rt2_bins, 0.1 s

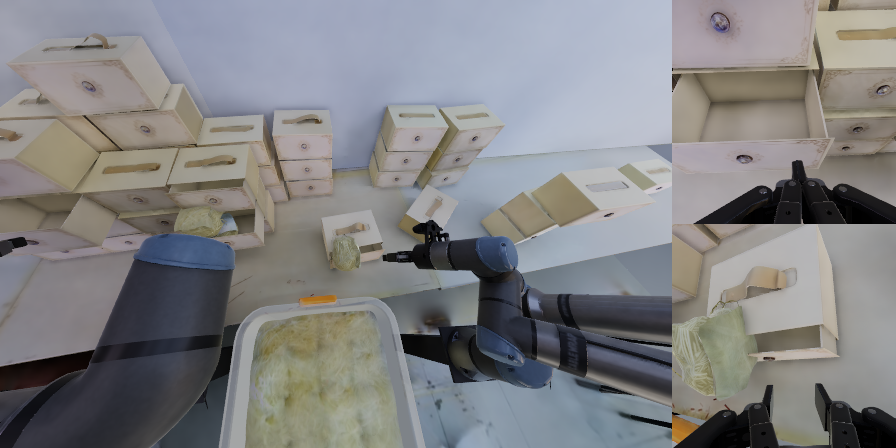R 299 -207 168, 28 48 -83, 15 -88 -46, 42. L 300 721 361, 67 7 -74, 9 -100 -1, 0. Camera 89 17 785, 49 -6 -87, -5 -100 4

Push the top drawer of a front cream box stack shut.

0 128 128 128 128 128 128 132 127 132 126 128 127 128 255
